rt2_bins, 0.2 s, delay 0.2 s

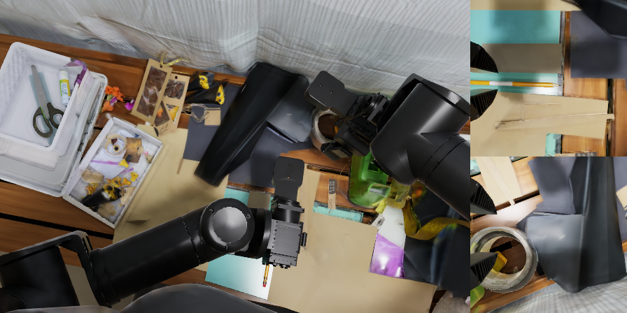R 433 -91 104, 6 20 -98, 96 -26 0, 46. L 214 -32 66, 1 -1 -100, 13 -99 1, 19. Camera 159 27 1021, 19 6 -98, 30 -95 0

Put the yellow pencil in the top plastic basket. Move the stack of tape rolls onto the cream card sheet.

0 128 128 128 128 128 128 131 128 128 127 128 128 128 205
